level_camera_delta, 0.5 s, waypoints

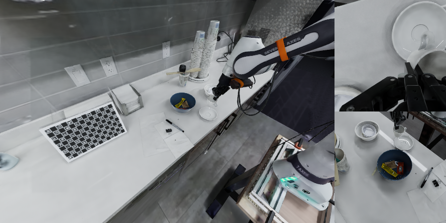R 321 488 563, -13 99 -2, -91 -13 -40, 5. Camera 601, 1 74 67, 100 -1 0

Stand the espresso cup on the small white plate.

R497542459494526508495
